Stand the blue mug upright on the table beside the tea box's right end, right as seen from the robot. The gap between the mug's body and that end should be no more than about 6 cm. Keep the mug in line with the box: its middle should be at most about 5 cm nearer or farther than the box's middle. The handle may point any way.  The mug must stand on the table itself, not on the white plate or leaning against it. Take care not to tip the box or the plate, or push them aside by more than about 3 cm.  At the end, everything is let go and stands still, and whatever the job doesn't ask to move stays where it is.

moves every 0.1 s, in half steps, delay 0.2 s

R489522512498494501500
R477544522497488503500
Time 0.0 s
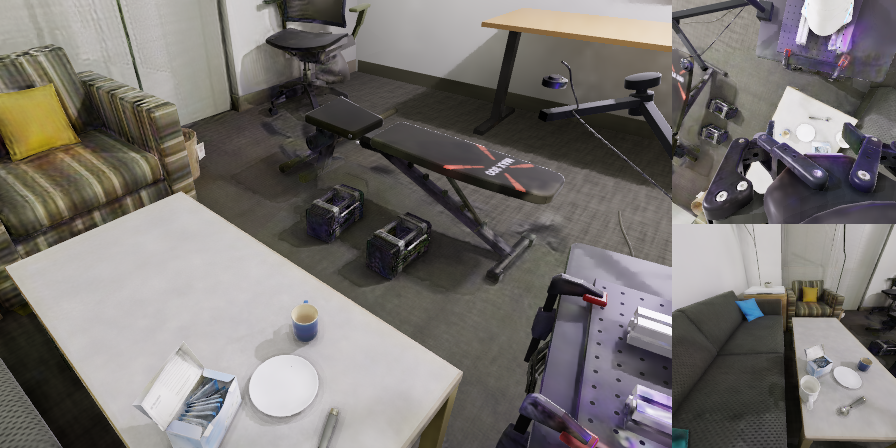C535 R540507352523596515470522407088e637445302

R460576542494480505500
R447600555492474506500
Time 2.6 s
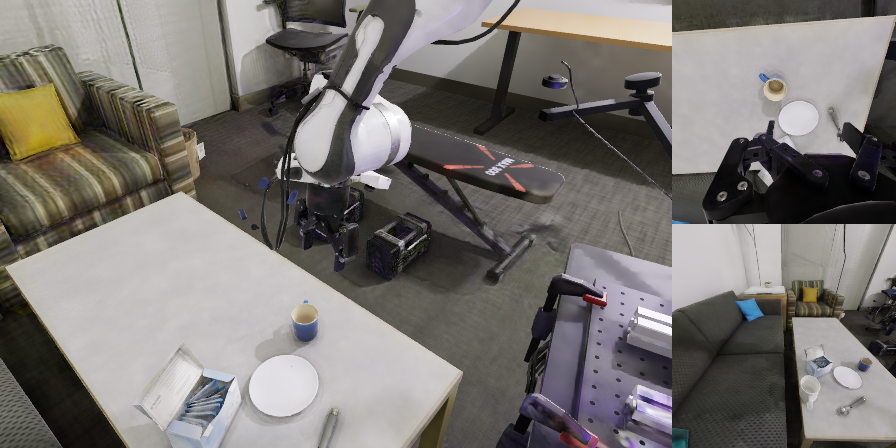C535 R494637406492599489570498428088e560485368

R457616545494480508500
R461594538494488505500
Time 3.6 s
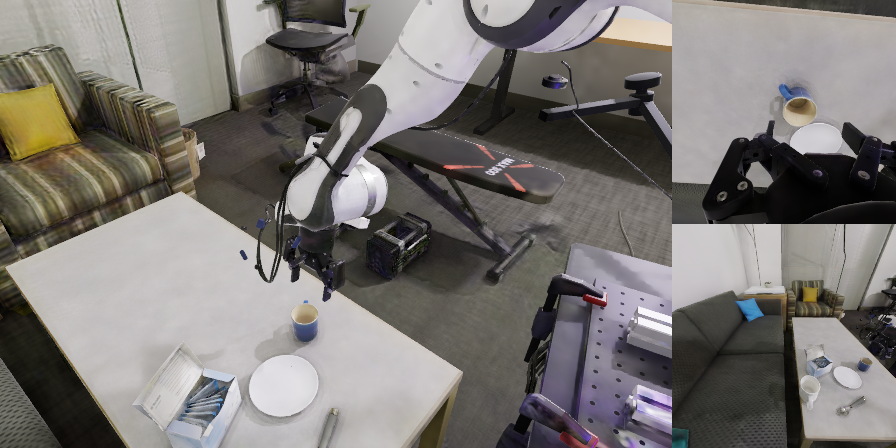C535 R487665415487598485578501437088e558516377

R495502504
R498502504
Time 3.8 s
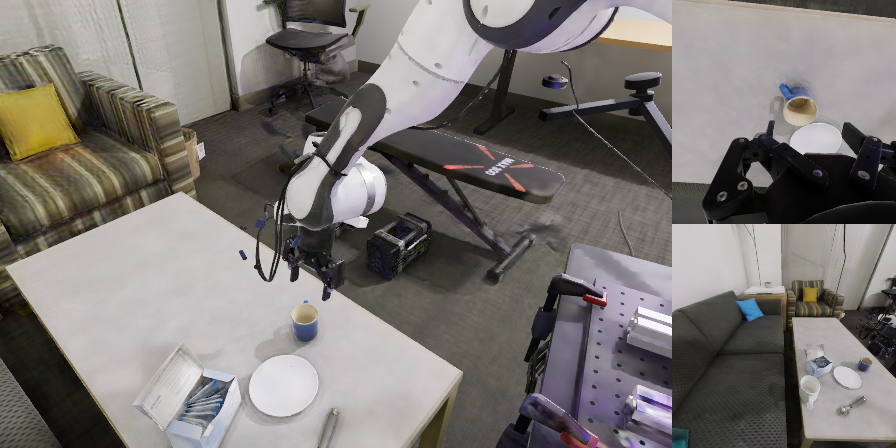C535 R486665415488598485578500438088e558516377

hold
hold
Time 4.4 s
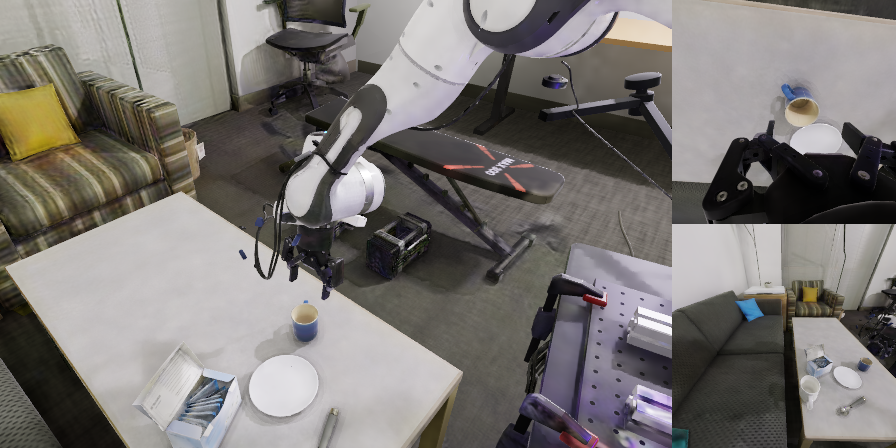C535 R486665416488598484579500439088e559518378

hold
hold
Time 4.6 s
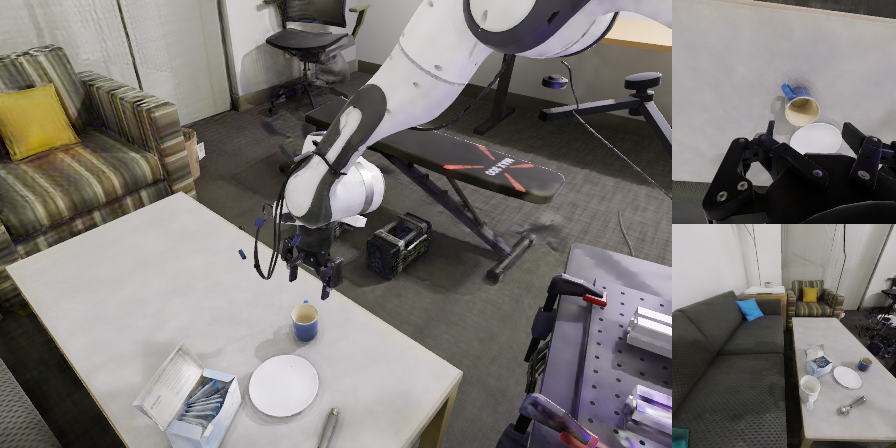C535 R486665416488598484579500439088e559518378

R499520496
R498542491
R495562488
R491570489
R488568492
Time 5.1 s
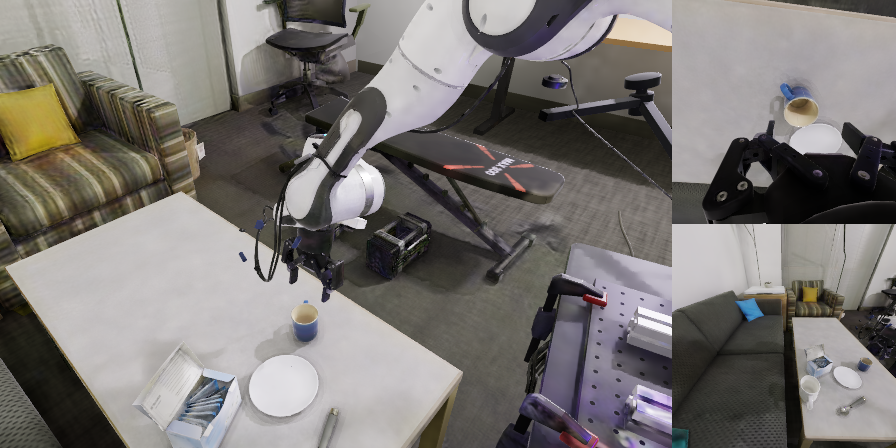C535 R486667415488598483579499439088e558519378

R485556497
R483544501
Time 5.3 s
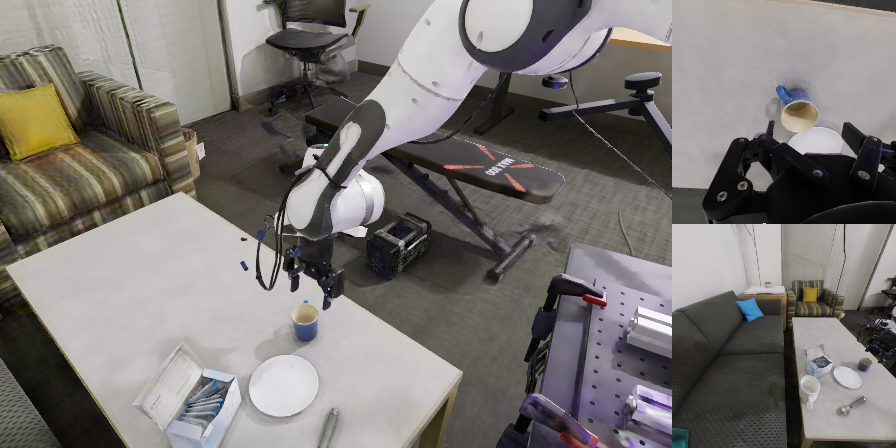C535 R487672413488598482579498439088e558523378

R484536503
R484530503
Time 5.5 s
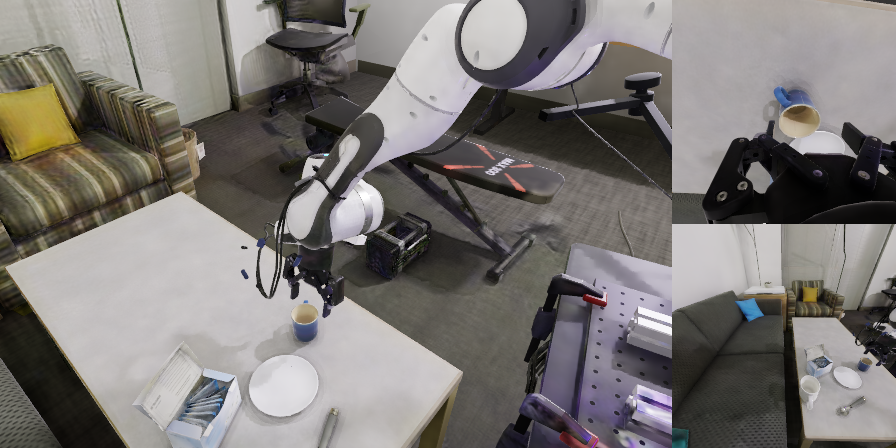C535 R486676413488598482579498439088e558527377

R486526502
R487524500
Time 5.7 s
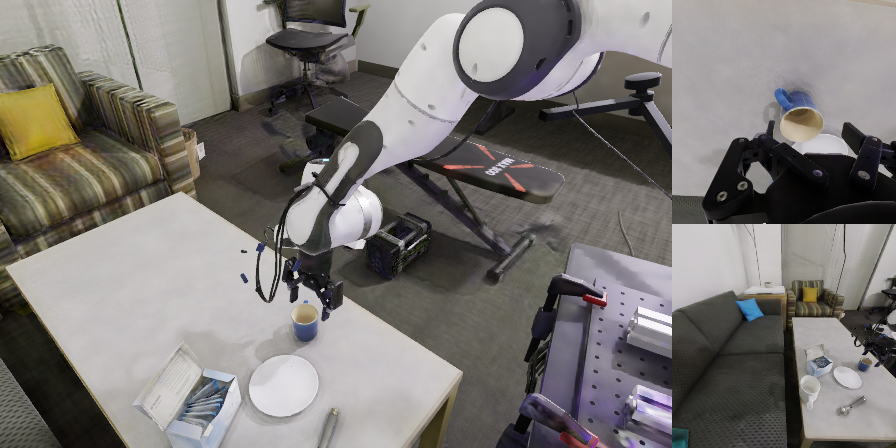C535 R486679412488598482579499439088e558530377

R489524499
R490520501
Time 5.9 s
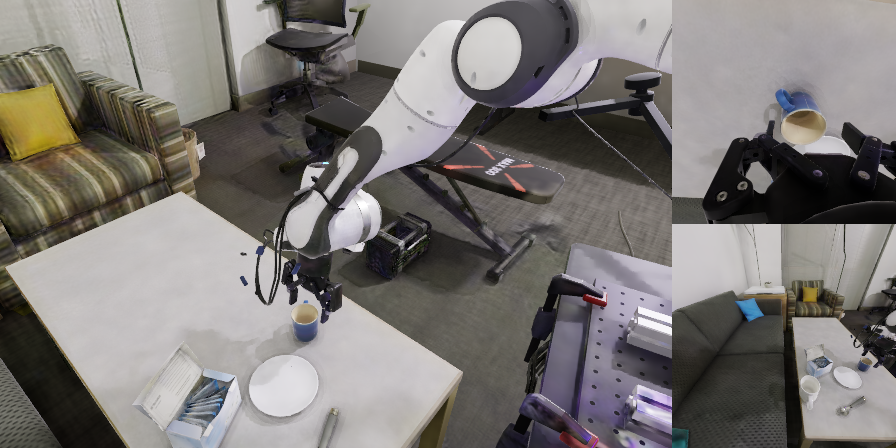C535 R485680412488598483579499439088e558532376

R492518499
R493516501
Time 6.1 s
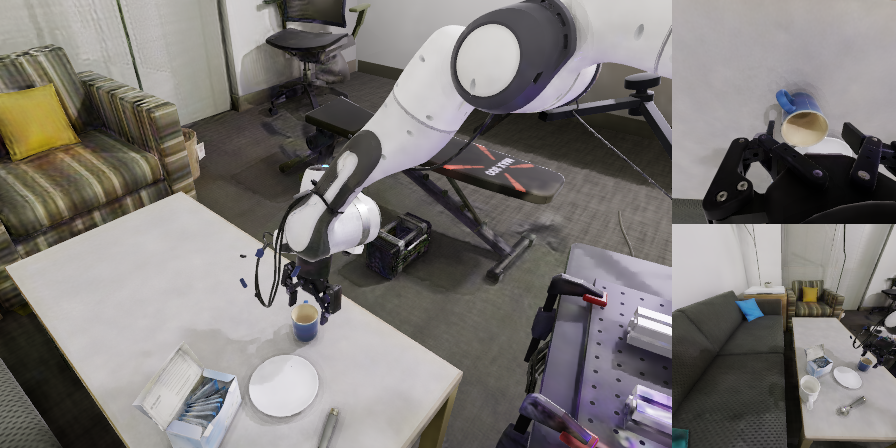C535 R485681412488598483579499439088e557533376

R493510501
R493508501
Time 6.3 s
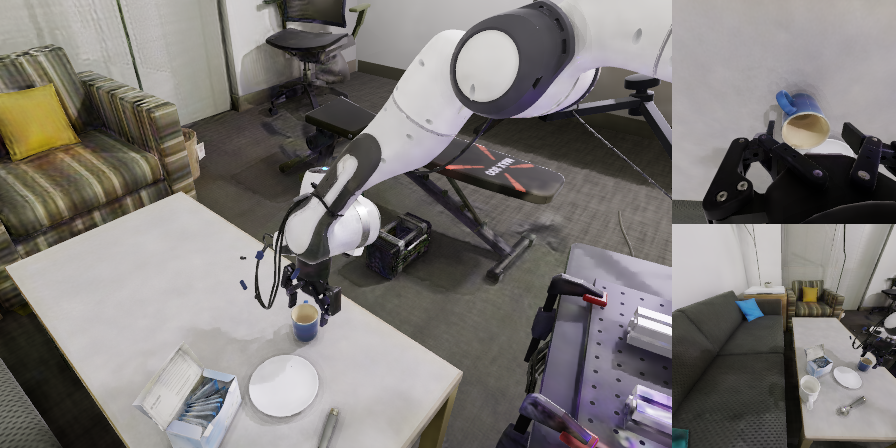C535 R485682412488598483579499439088e557534376

R493506501
R494504500
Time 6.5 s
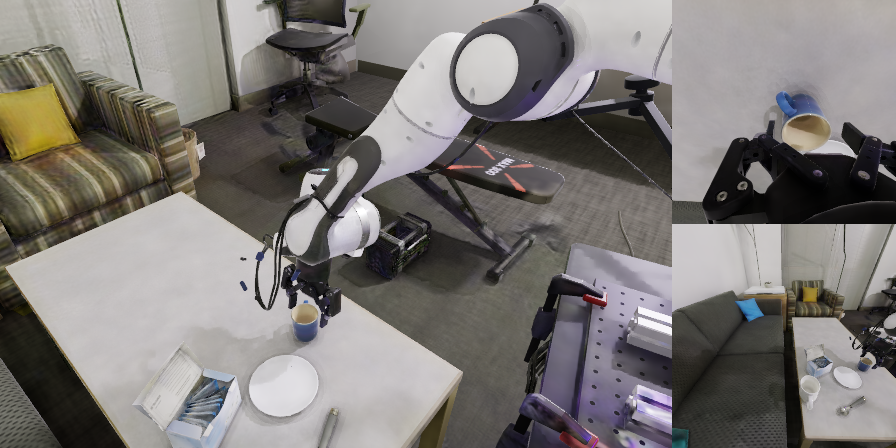C535 R485683412488598483579500439088e558535375

R493504498
R496504498
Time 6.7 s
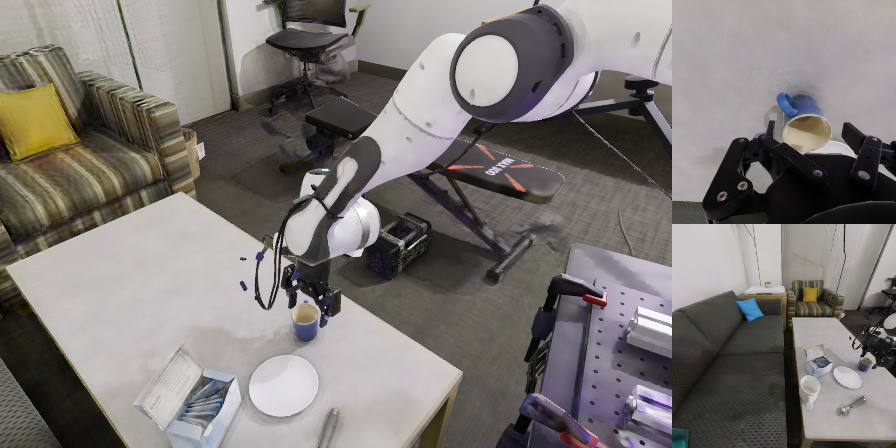C535 R485683413487598483579500439088e558535375

R497502500502502499460
R501502502502502499460
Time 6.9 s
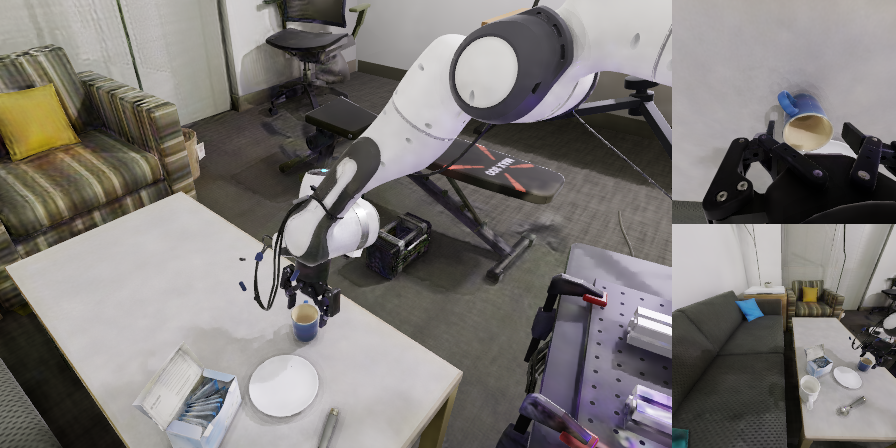C535 R484683412487598483580500439088e557536375

R503502503502502499460
R504500505502502499460
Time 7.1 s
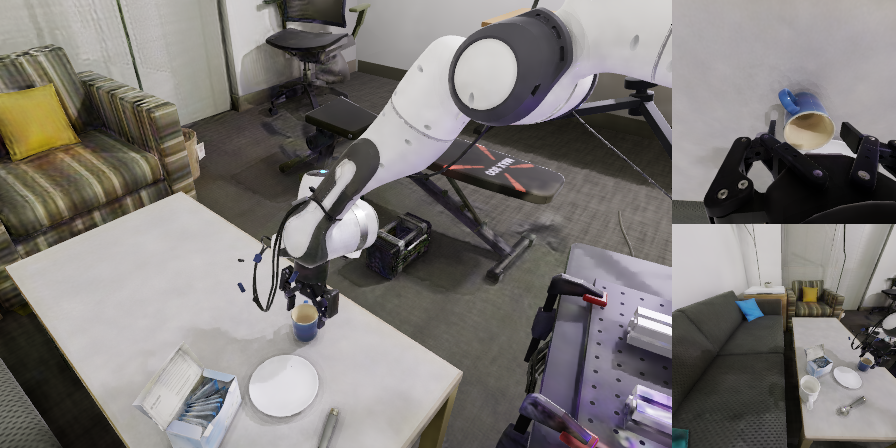C535 R484684412487598483580500440080e557536375

R504500505502502499460
R504500502500500500460
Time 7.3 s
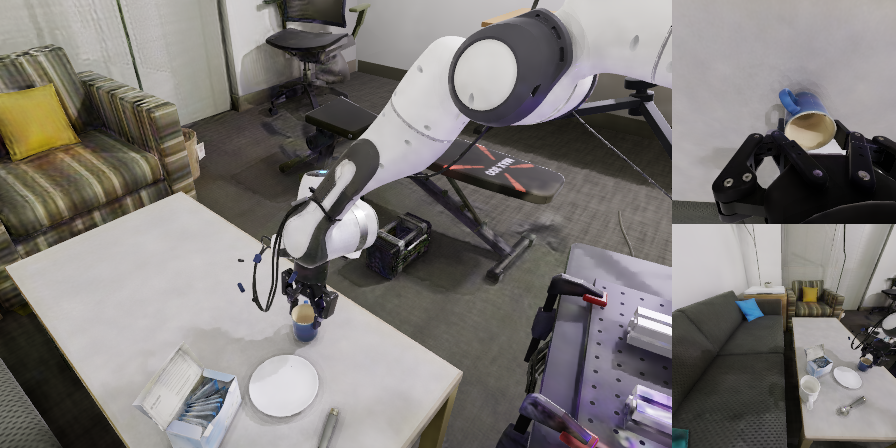C535 R483684412487598483579500439065e557536375

R503500500500500500460
R503500500500500500460
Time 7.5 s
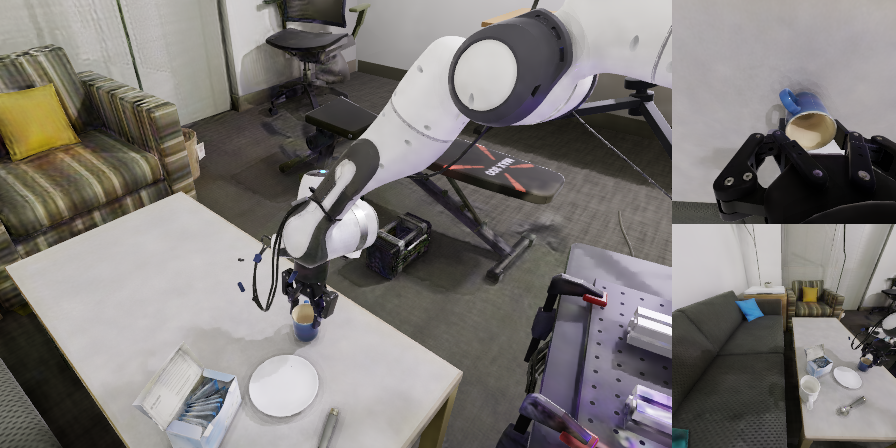C535 R484684412487598483579500439063e557536375

hold
hold
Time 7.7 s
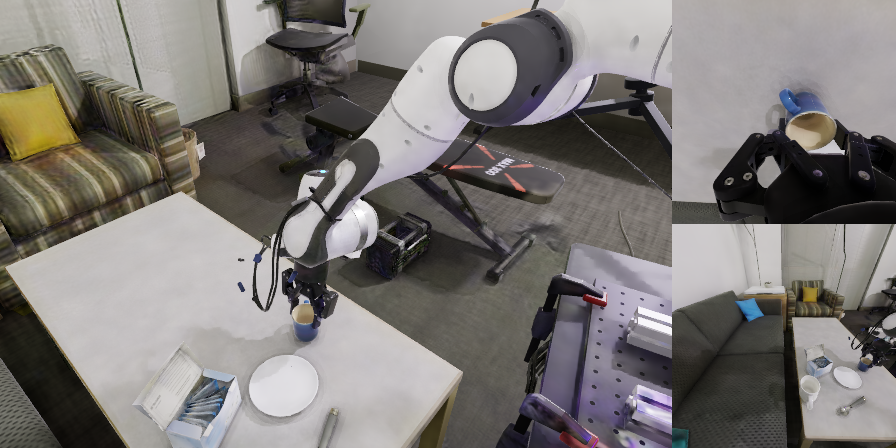C535 R484684412487598483579500439063e557536375

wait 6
R503488500
R503476500
R500450500500508500490
R497424497500516500490
R483408486500532500490
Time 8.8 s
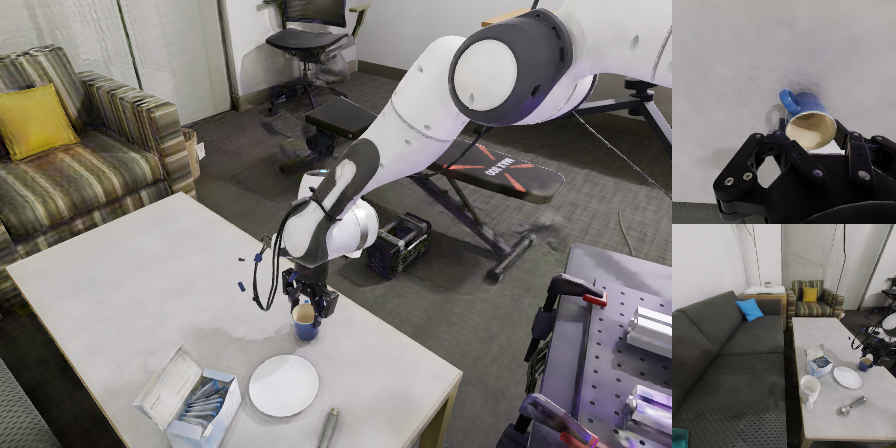C535 R484683413488598484579500439063e557536375

R470400473498544501490
R455418457498552501490
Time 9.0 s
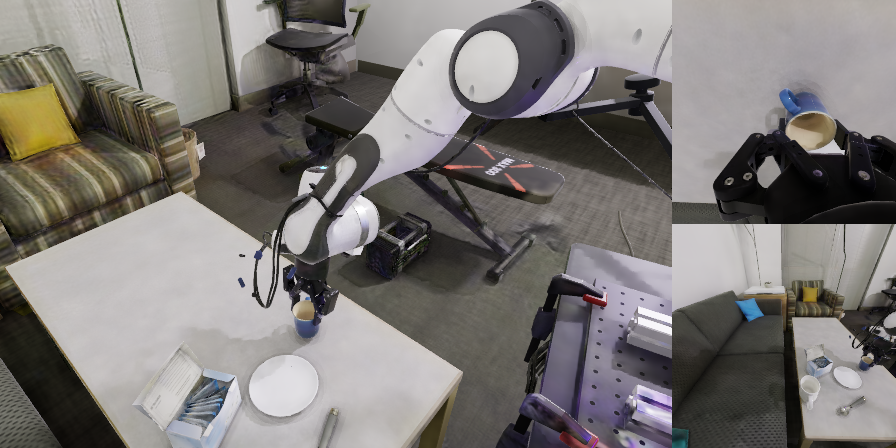C535 R484680413487598485576500435063e557533375

R444438443498554501490
R438460437500556500490
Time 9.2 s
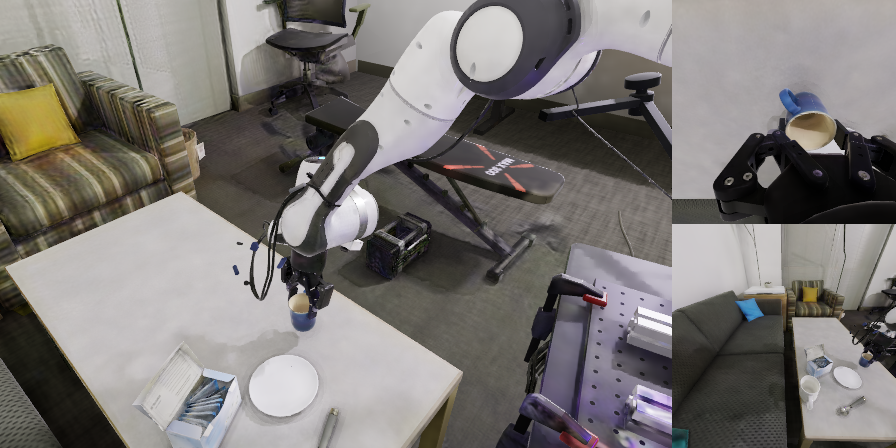C535 R481675413486598486568500427063e556527375

R433474436500558500490
R431480440501558502490
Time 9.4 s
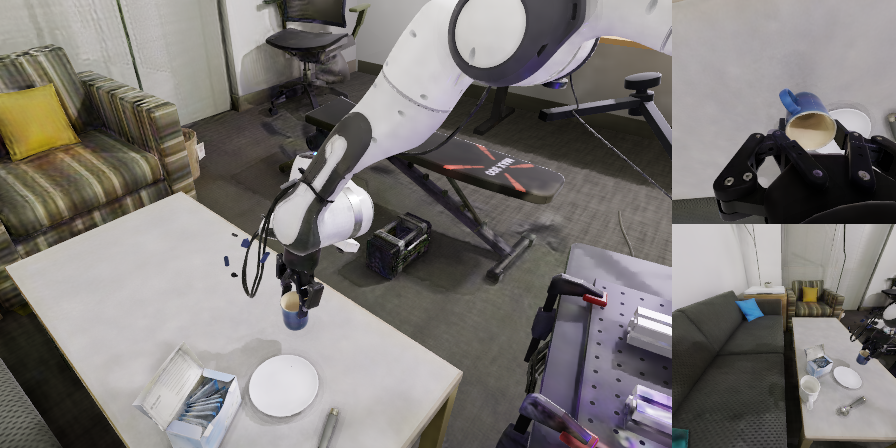C535 R477671409484598488558499418063e553524373

R431482446501558502490
R429484450500558503490
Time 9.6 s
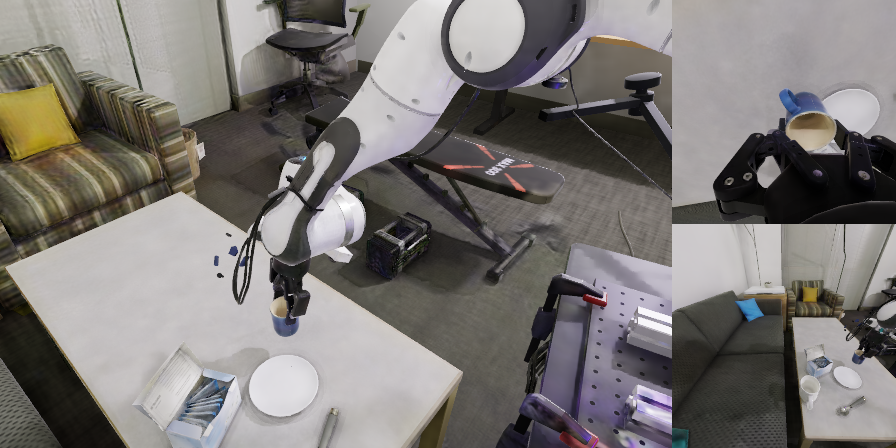C535 R472671404483598490546499411063e549523368

R427488454500558503490
R443488473501542504490
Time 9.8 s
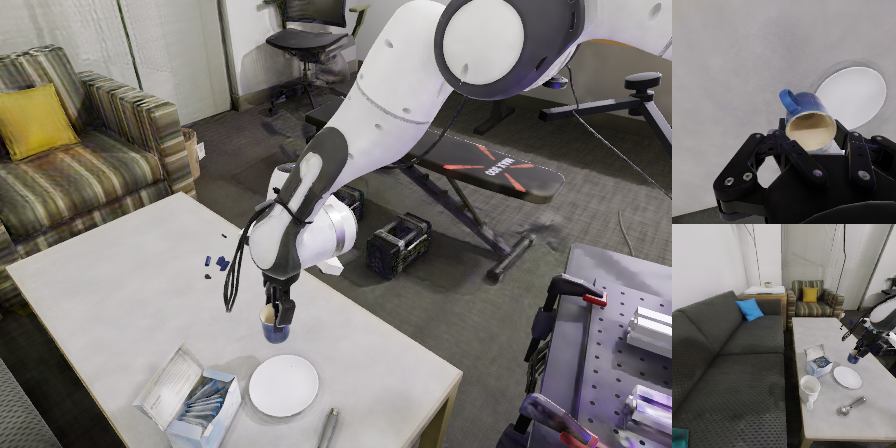C535 R467671400482598493533499405063e546523364

R444496477501538504490
R448504482501538504490
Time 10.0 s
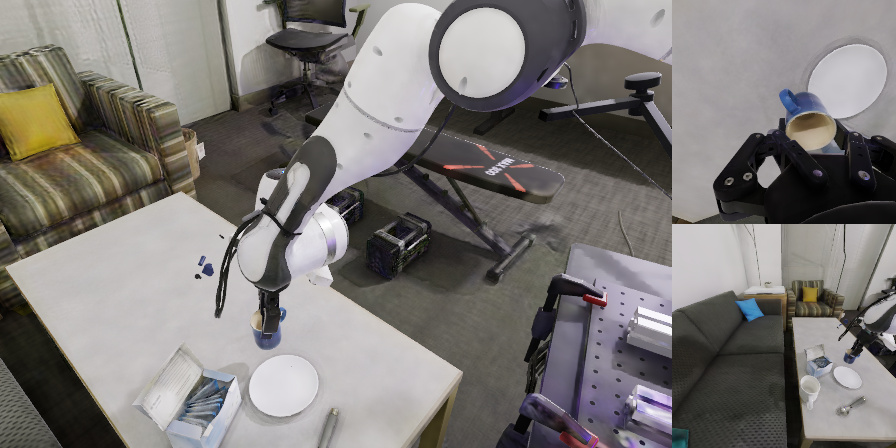C535 R463670396482598495520499402063e543523359

R449508483501536504490
R456510485501528504490
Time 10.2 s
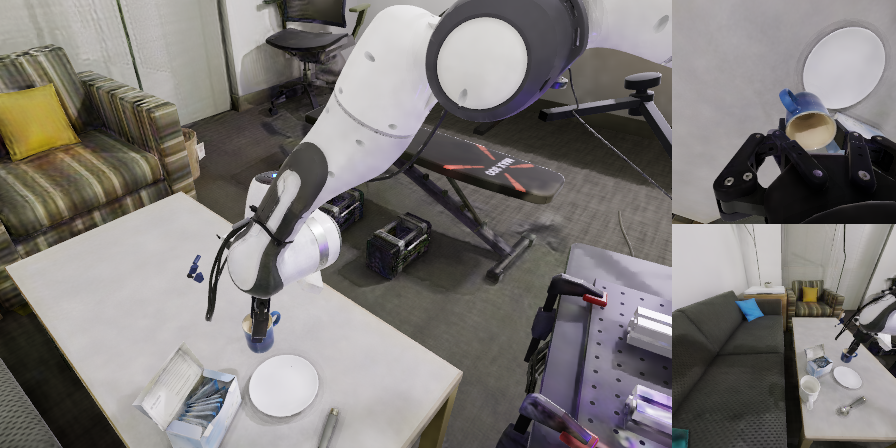C535 R460670394482598497511499401063e541524356

R459512485501520504490
R463512487500516506490
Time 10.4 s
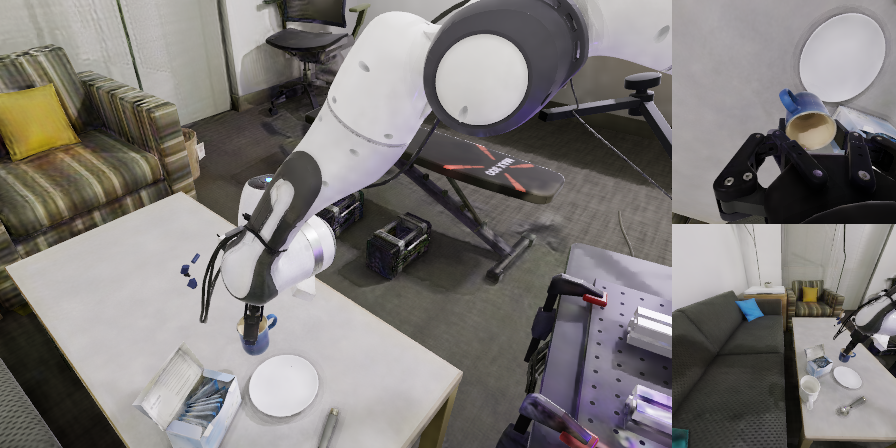C535 R458670392482598499503500400063e540525353

R467510492500512506490
R469510492500510506490
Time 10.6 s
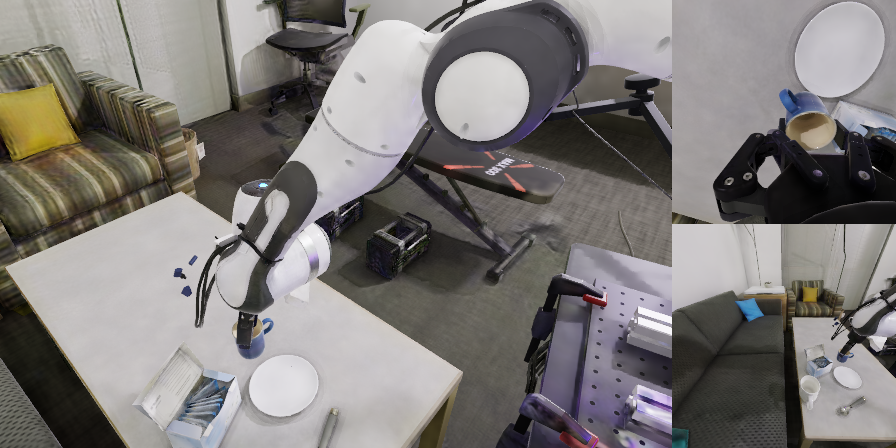C535 R456671391482598500499500400063e539527351

R471508493500508506490
R472508492498506504490
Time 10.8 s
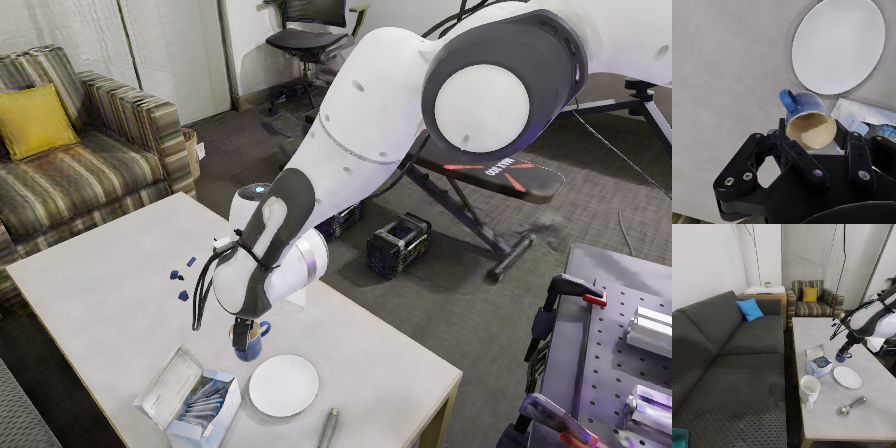C535 R455672390482598501497500400063e538528349

R471510491498506504490
R474508491498504504490
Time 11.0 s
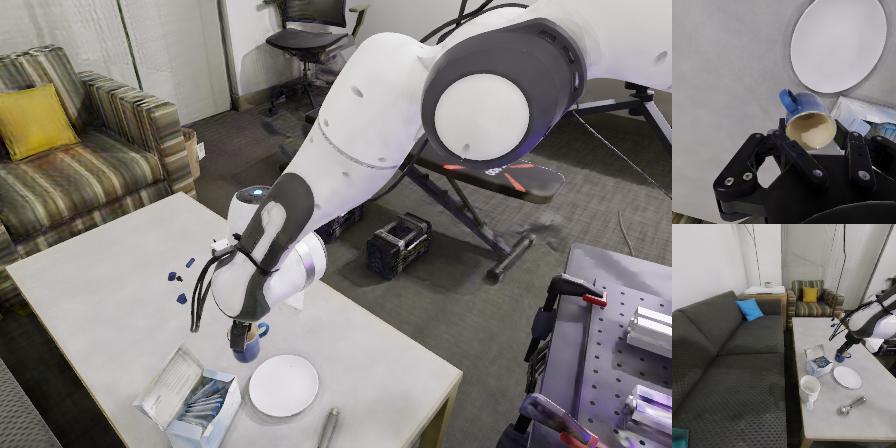C535 R454672390481598502495501400063e538530349

R478506493
R482504494
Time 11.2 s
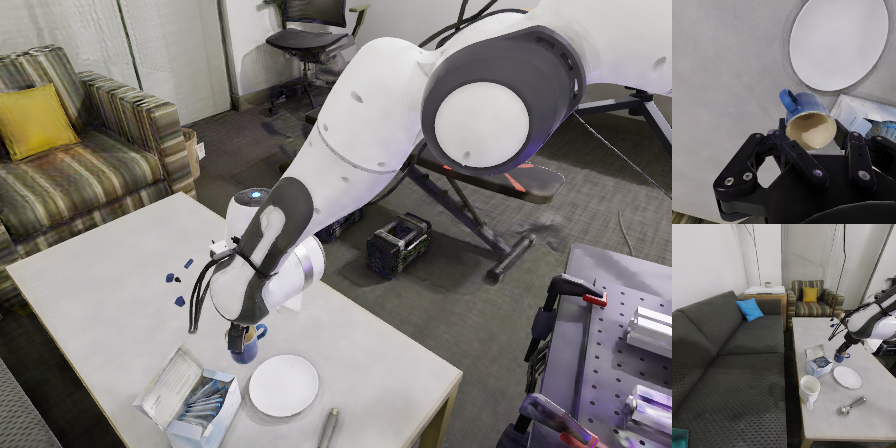C535 R453673390481598502495501400063e538531348

R485502497
R486500496
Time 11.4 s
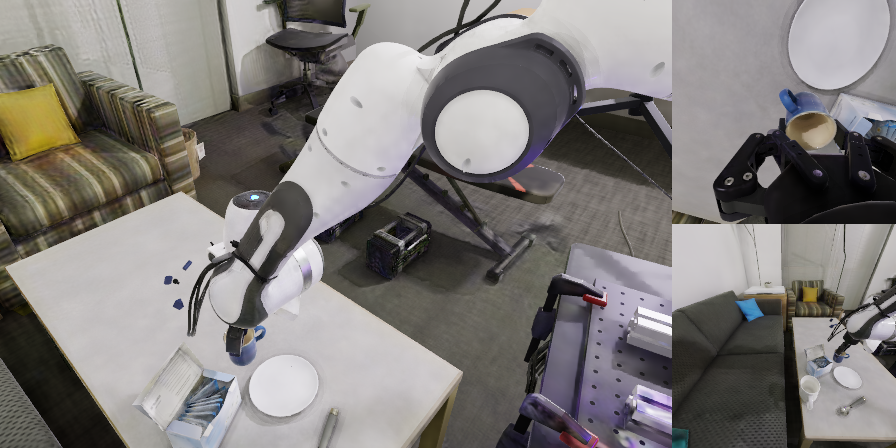C535 R452673389481598502495501400063e538532348

R486500496
R489500496
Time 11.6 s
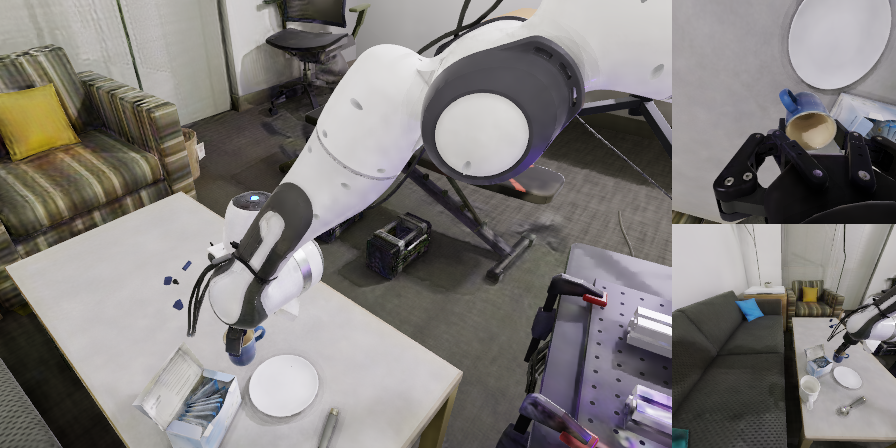C535 R452674389480598502495501400063e538532348

R492500496
hold
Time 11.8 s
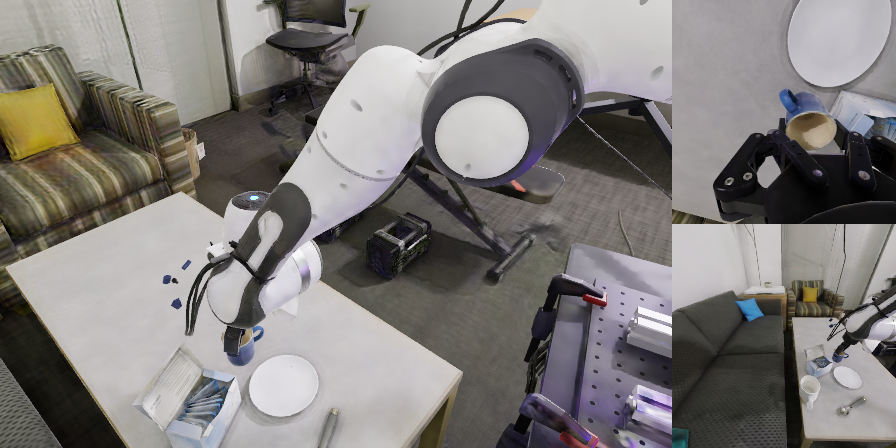C535 R451674389480598502494501400063e538533348

hold
hold
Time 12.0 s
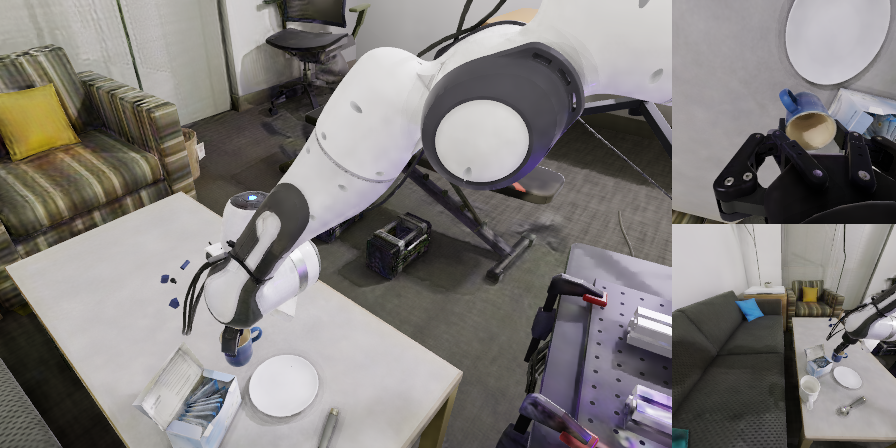C535 R450673389480598502493500400063e538533347

hold
hold
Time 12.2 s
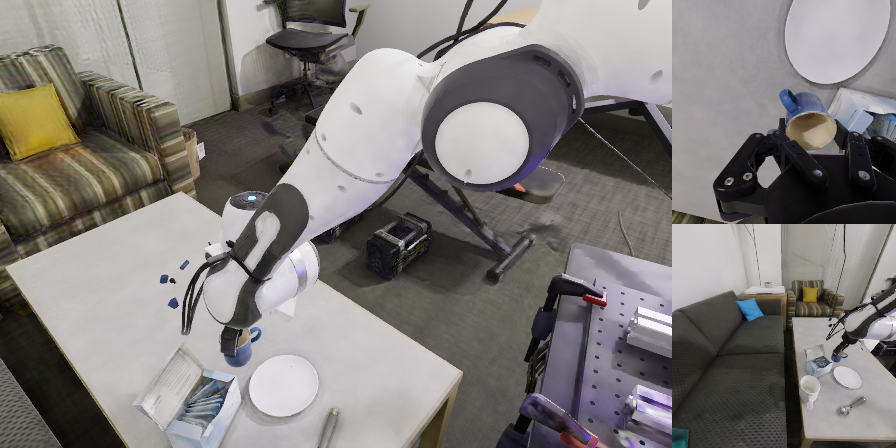C535 R450674389479598501493500400063e538533347

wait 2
R497512497
R495524497
R493536498
R492540499
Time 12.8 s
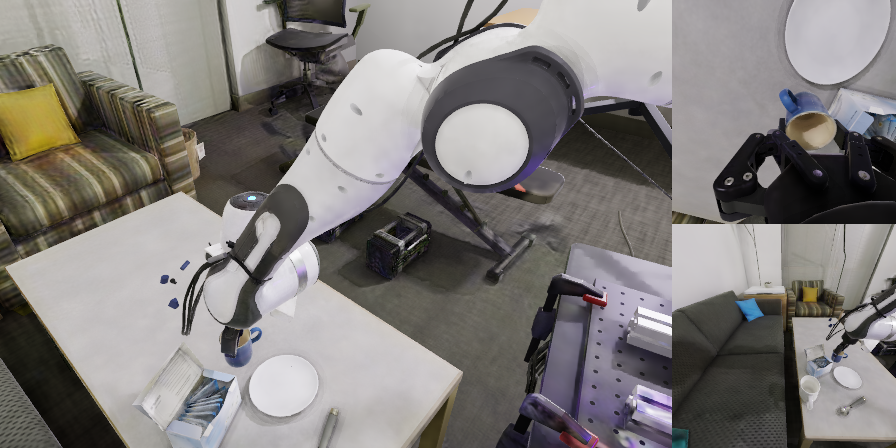C535 R450674389480598501493500400063e538534347

R493538501
R493528504
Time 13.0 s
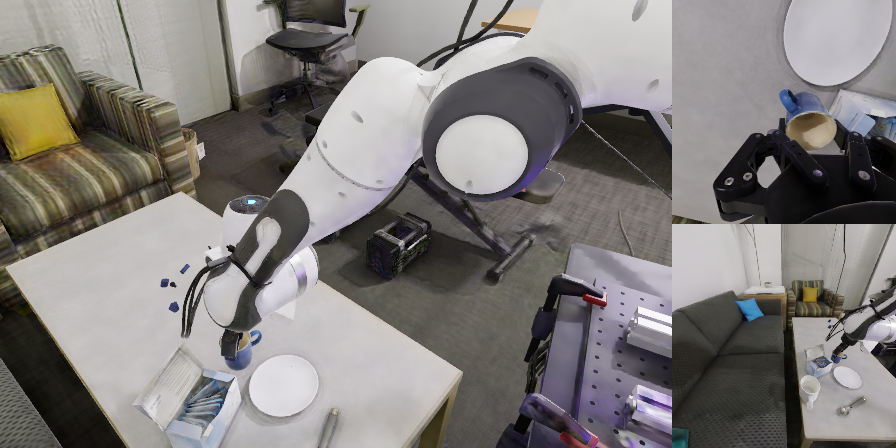C535 R450676388480598501494499400063e539536347

R493522504
R493520504
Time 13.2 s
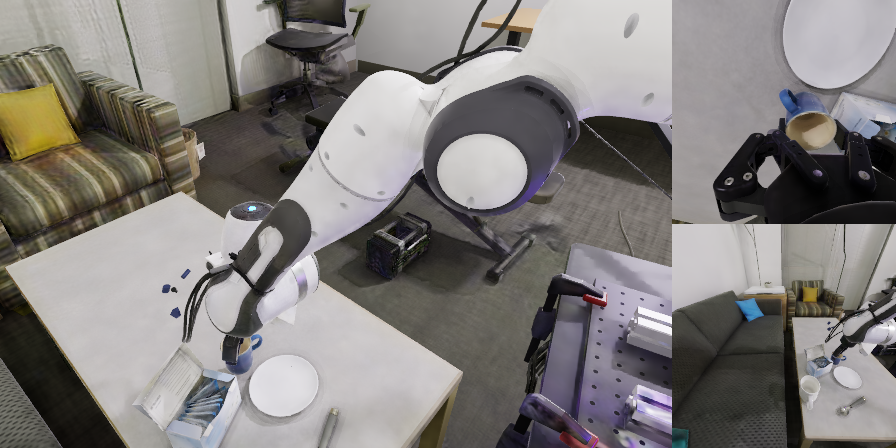C535 R450679388480598501494499400063e539540347

R493518504
R494518505
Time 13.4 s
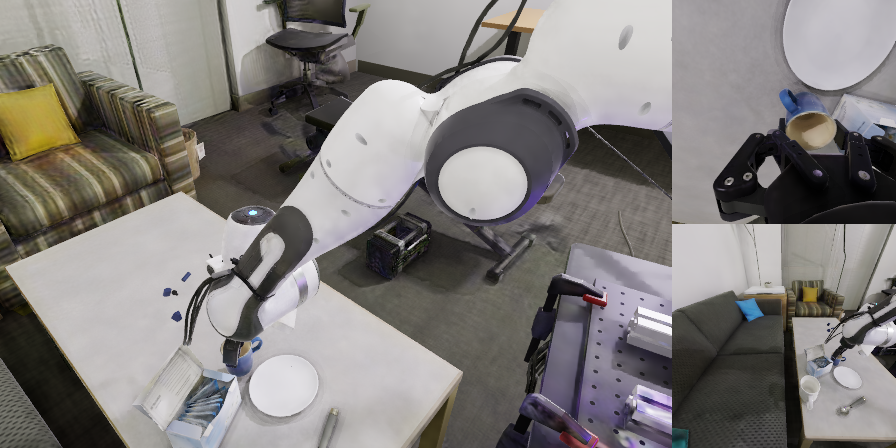C535 R450681388480598501494499400063e540542347

R495516504
R497514505
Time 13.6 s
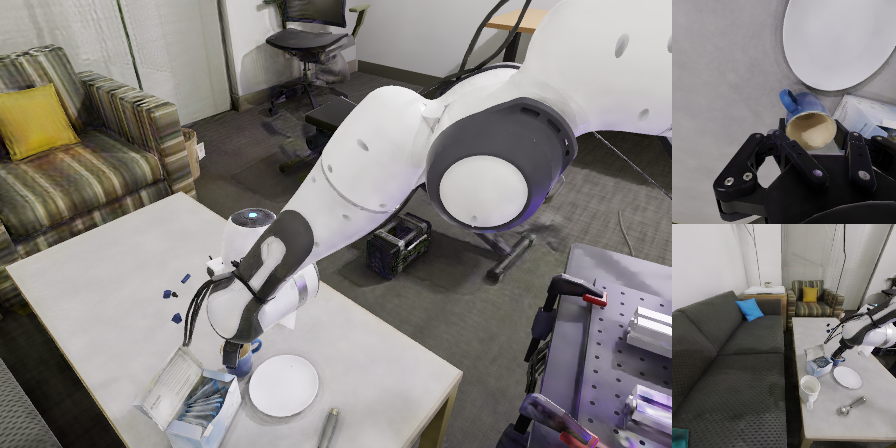C535 R449682388480598500495499400063e540544346

R497510505
R497506505
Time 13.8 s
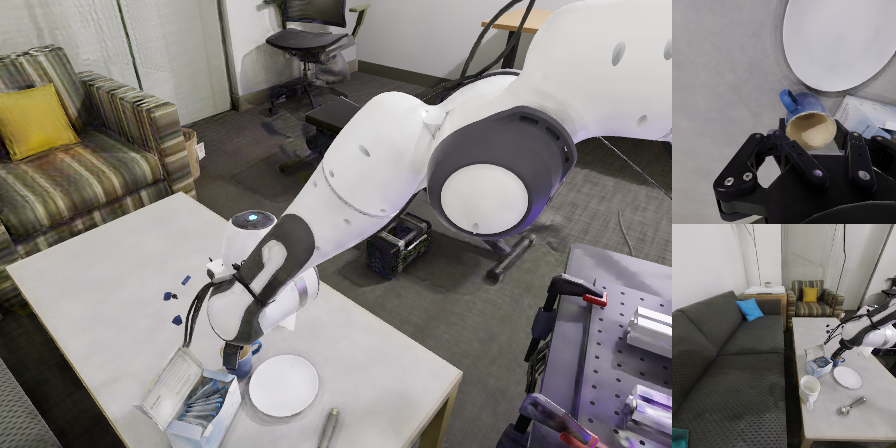C535 R449683388480598500495499400063e541545346

R497504505
R500504506
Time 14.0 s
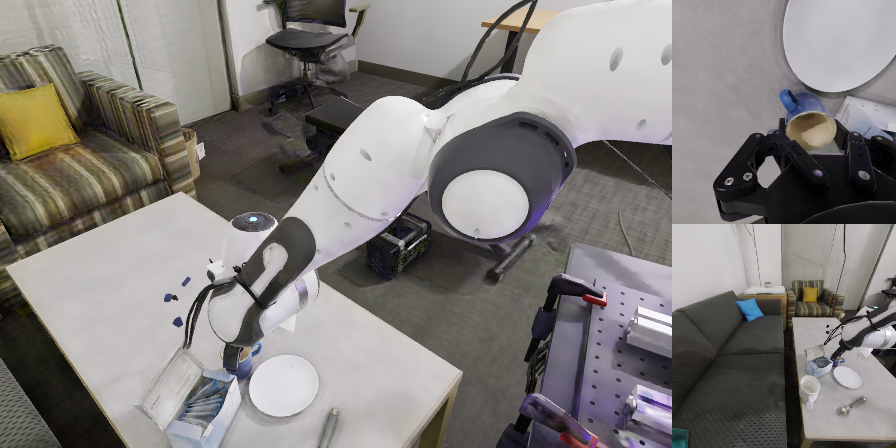C535 R449684388479598500495499400063e541546346

R501504504
R501504504
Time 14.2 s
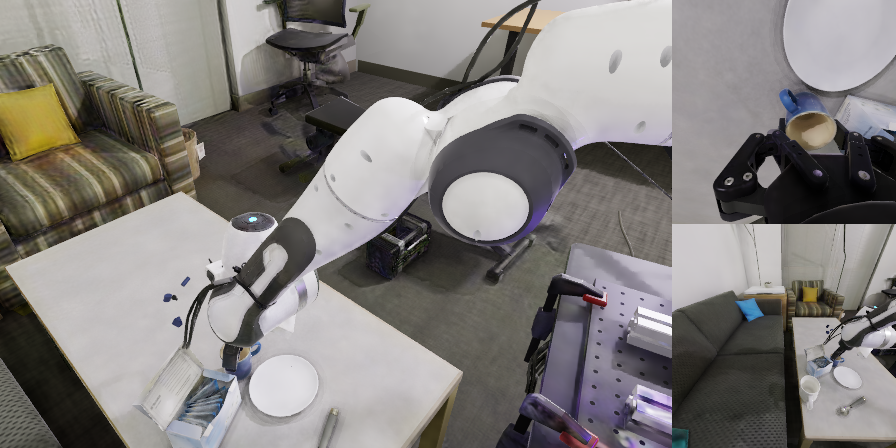C535 R449684388479598500495499400063e541547346

R503504503
R503504503
